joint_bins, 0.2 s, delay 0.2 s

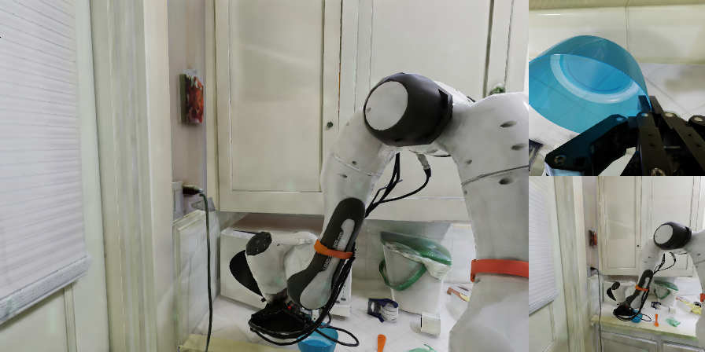R joints -21 22 21 -130 -69 142 106, 536 -61 47, 15 -46 -87, 76 62 -20, 5. Camera -64 418 568, 85 -52 -11, -52 -85 1

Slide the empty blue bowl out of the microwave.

124 127 124 126 123 133 127 0
